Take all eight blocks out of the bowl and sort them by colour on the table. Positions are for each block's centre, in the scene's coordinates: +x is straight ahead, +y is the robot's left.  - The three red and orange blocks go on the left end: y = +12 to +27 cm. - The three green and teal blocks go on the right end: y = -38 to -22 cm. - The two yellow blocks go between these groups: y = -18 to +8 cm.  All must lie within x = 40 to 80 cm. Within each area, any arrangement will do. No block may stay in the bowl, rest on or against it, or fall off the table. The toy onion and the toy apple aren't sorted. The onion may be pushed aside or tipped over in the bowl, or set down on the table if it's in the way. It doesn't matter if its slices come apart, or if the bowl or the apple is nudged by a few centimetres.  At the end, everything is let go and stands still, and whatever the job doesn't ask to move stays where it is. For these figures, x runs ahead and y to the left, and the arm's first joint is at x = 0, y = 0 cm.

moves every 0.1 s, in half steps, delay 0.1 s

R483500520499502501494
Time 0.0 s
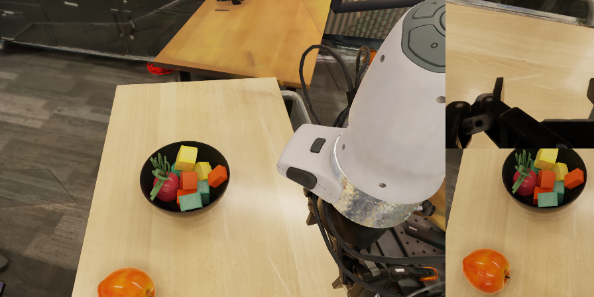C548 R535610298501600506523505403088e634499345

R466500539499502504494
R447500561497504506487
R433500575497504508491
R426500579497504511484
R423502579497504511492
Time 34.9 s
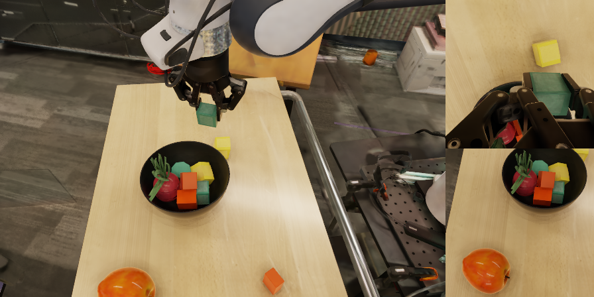C548 R493607367501599514597502477037e606505353

R513492504490500501490
R513492499490498501490
R511490494490498501490
R510490490490496501490
R509490486493496501490
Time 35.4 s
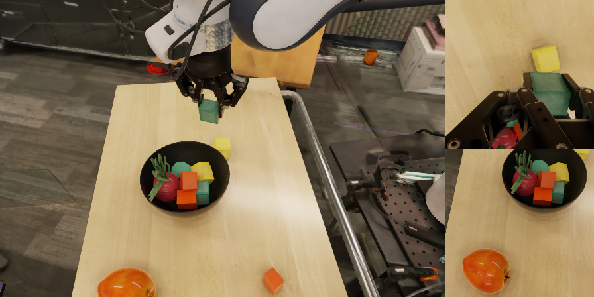C548 R494607370501599513597502475037e607505354

R507490487493496501490
R507490487493496501490
R506490489494496500490
R506492494
R506496497
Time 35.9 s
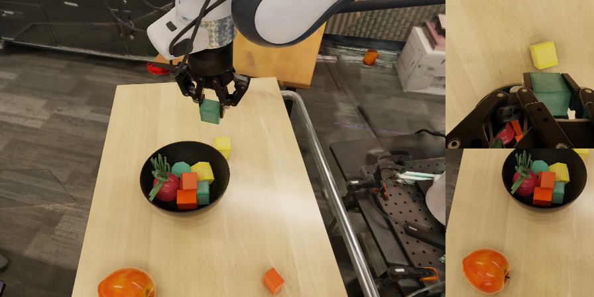C548 R494606368500599510597502476037e608504354

hold
hold
hold
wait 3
R503516523496506501490
R508530545493512501490
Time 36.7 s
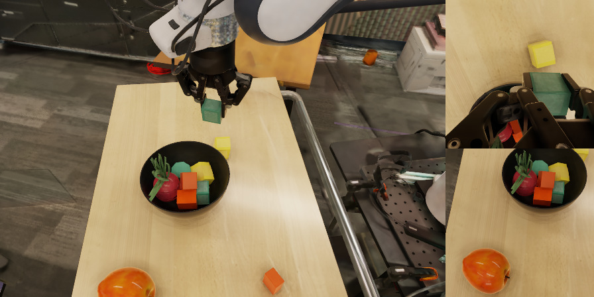C548 R495606368500600509597502476037e609504354

R514544568490518504490
R512552581487522507490
R511556582486524508490
R508558579486524508490
R505558576486524508490
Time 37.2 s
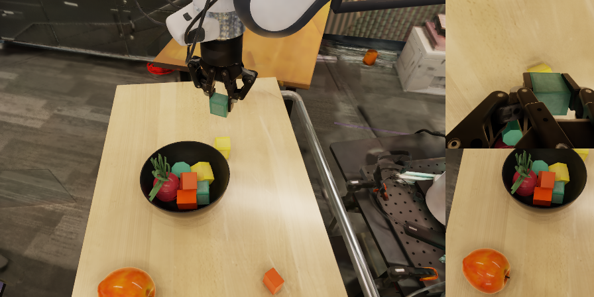C548 R499612381499600502593501464037e609504357

R504560572486524508490
R502562571486526508490
R502564571486526508490
R501570566487524507490
R501574564487522507490
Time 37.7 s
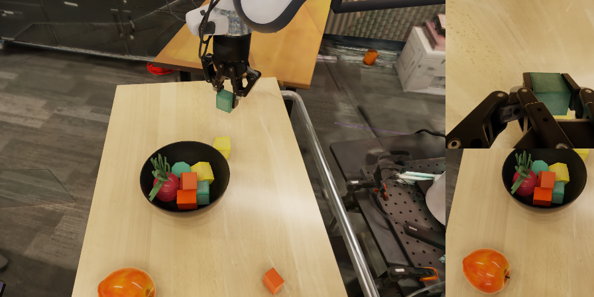C548 R502622394495600492586500449037e606506361

R497570545491516506490
R493566530494512506490
R489554514497506503490
R487544504
R487534501
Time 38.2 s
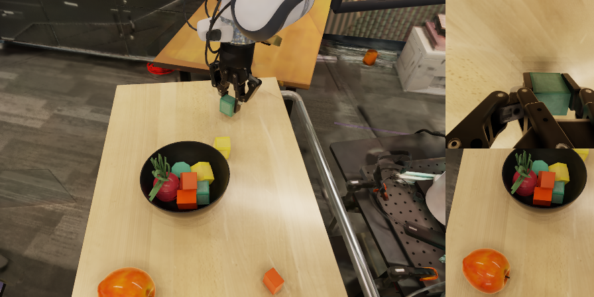C548 R504633402492599487581499441037e602509365

R487528501
R487520501501500504516
R487514501501500504516
R489510500501500501516
R490510499501500501510
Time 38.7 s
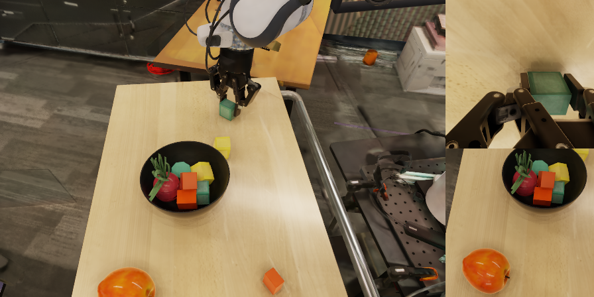C548 R503636402491599487580499440047e600509366

R491480503
R496450507
R493426493503506503500
R493406476504514501500
R490414448506524500507
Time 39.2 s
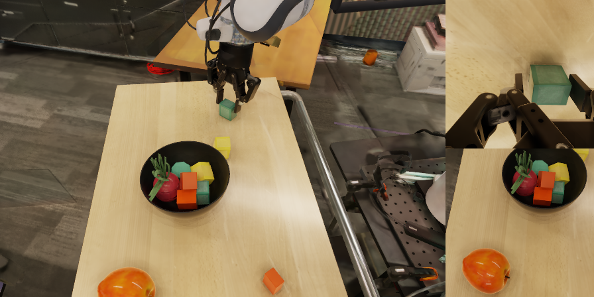C548 R502631402489599487580501440053e602508365

R488430425507530499507
R488452408508534500510
R491468402510536499505
R489476407511538500510
R486480409511540503505
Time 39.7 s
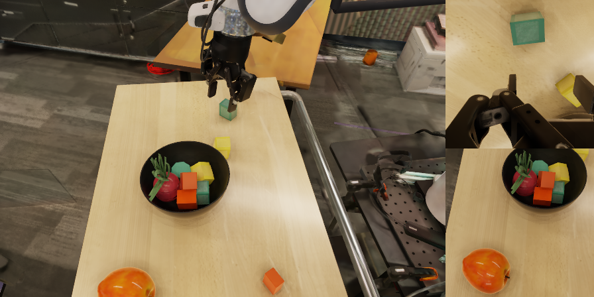C548 R498619388486599492568504426065e609504360

R484480412513540504508
R485480414513542504500
R482480414513542504500
R482478414514542506500
R479478414513542507500
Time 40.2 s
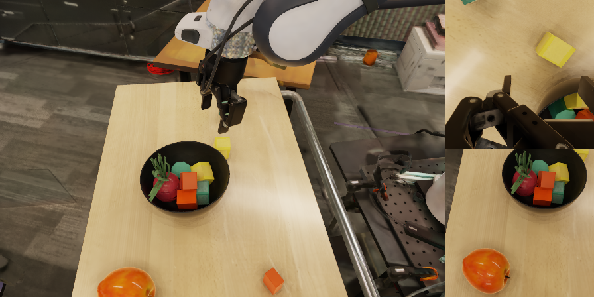C548 R494616371483599501548509413074e611503355

R479478414513542507500
R478480415513542507500
R474478416513540507500
R478482443510530504500
R476482450508526503500
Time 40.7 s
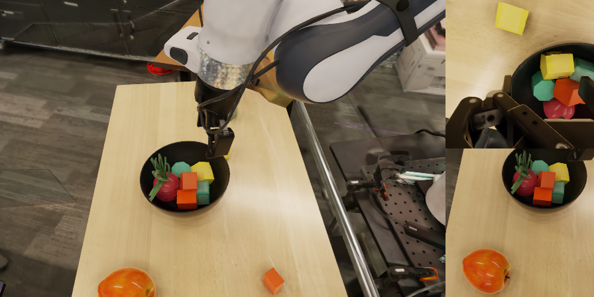C548 R490613353481598510526515405074e612503351

R478484457508526500500
R476486459508524500500
R478490469508518500500
R478494472508516500500
R478496477508514500500
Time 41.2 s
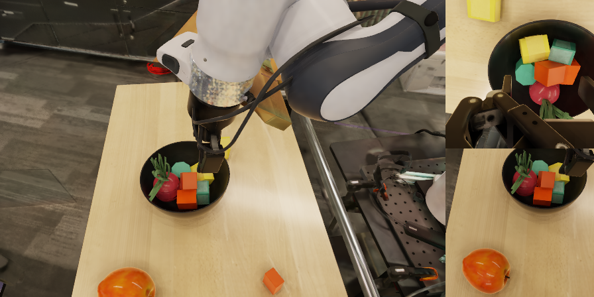C548 R489610344480597514515517402074e611503349

R479496479509514497500
R480496480509512497500
R480496483509512497500
R480496483508512500500
R482498484508512500500
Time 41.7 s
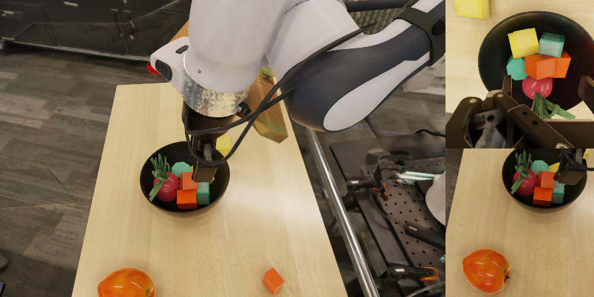C548 R487609340481597516509518402074e610503348

R482498484508510500500
R485498490507508499500
R484498496507506499500
R487498501507506499500
R489498503507506499500
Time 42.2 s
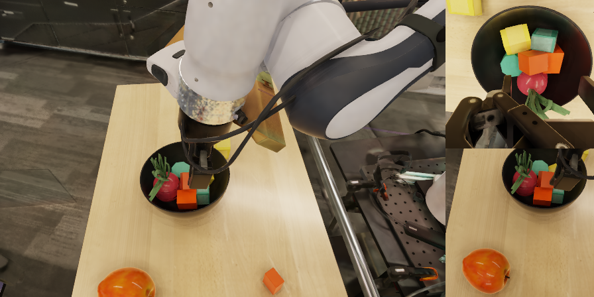C548 R486609337480597516506518402074e609504347

R489500503509506497500
R489500503509504497500
R489500500506504497500
R490500499
R494500500
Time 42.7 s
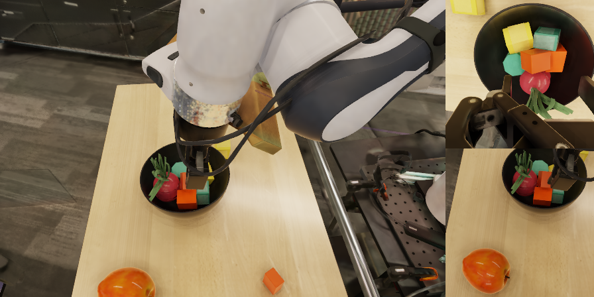C548 R485609338482596519505521402074e607504347

hold
hold
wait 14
R503502500
R504502501
R503502500
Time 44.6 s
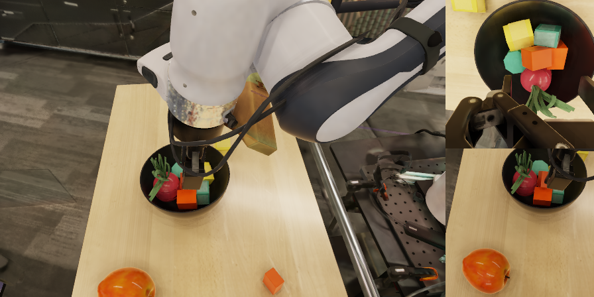C548 R484609338482596520504521402074e606505347

R494528506500500500491
R486552511501500501491
R480568514501500501494
R472576517
R469566514
R470552513
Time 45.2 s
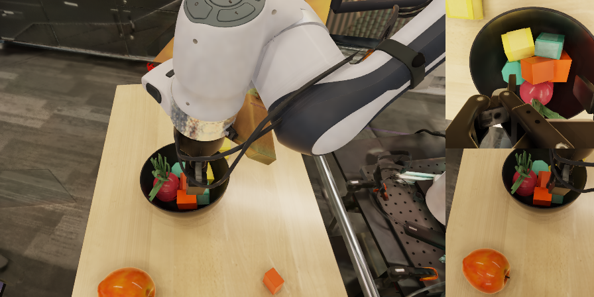C548 R485616339484596521505522403065e604506347

R473534510
R474520508500500506500
R476512507499500507500
R477508506499502507500
R479510507
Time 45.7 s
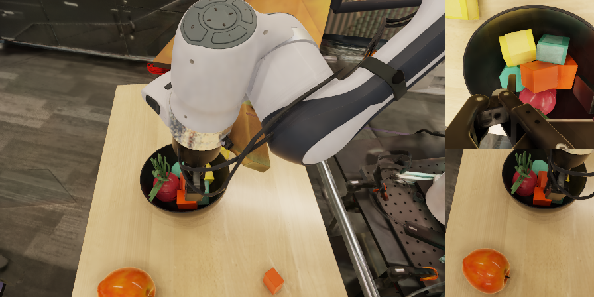C548 R484621339484596521505522403065e601508347

R479510507
R482516507
R486520506
R490522504
R491518503
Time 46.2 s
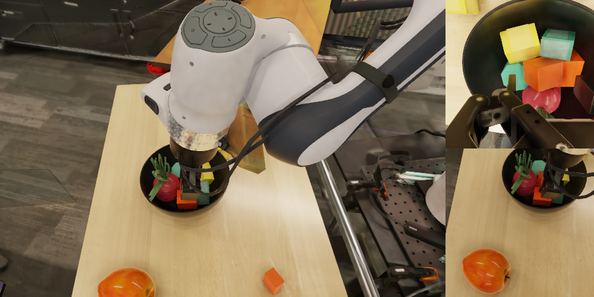C548 R482623340482596520504522402065e599508347

R491514503
R491512503
R493508501500500500460
R493506501500500500460
R494502500500500500460
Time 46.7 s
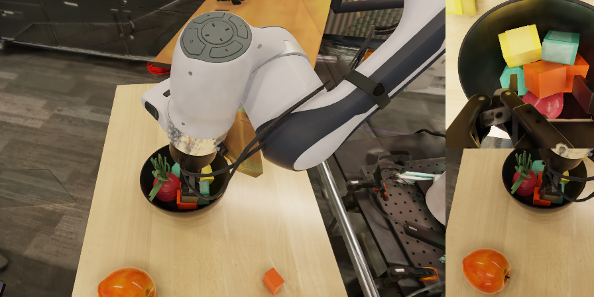C548 R482625341482596520504521402058e598509347

R494498500500500500460
R494498500500500500460
R494500500500500500462
R497480497500500500463
R500462497500500500463
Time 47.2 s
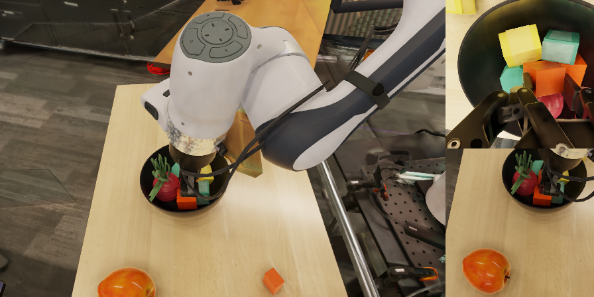C548 R481625341482596520504521402037e598509347

R503424494499498499490
R509392492497498494490
R517364483496496490490
R523350475492494486490
R524366453489494486490
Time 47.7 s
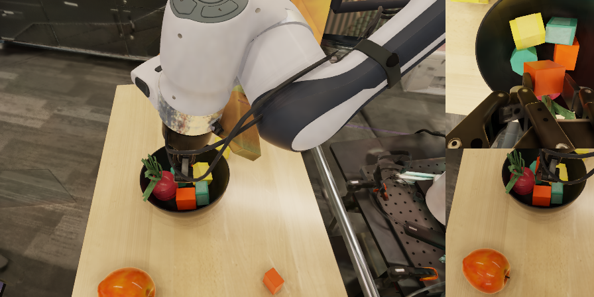C548 R480612341482596521503522402037e601507347

R526388438487494484490
R523434418487492484490
R520472404489492483490
R516506403489492483490
R512524410490492484490
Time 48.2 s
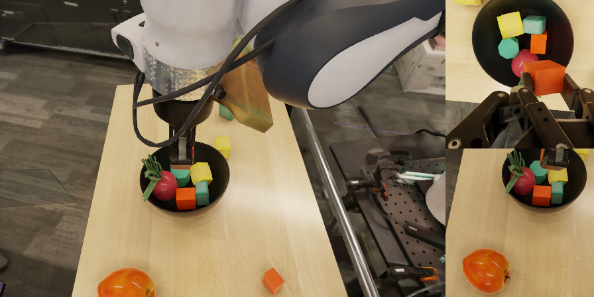C548 R483597331487598516506517402036e606505346

R506530424490494484490
R503520446492498489490
R503514455492500489490
R506508458493500490490
R507506456493500490490
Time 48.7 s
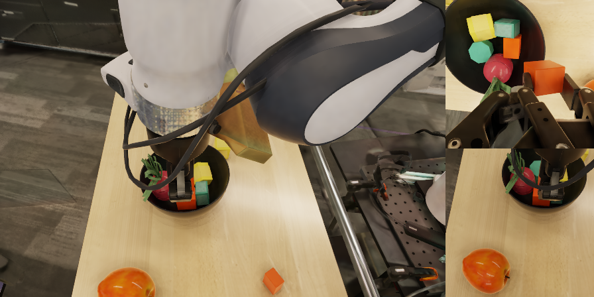C548 R483602322491599513510514401036e601507344

R509506458494500491490
R509504458493500493490
R509504460493500493490
R507504462493500493490
R507504462493500493490
